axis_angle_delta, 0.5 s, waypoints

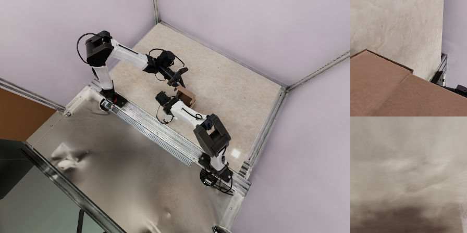R 170 -11 35, 42 6 -91, 5 99 9, 65. L 275 15 126, 0 -91 -42, -1 -42 91, 0. Camera -81 -171 819, 24 17 -96, 57 -82 0

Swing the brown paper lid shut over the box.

right position: 0.0 0.0 0.0; rotation: 0.45 0.88 0.15 0.1; gripper: 6.6
left position: -0.6 0.2 1.0; rotation: 0.16 0.72 0.67 0.4
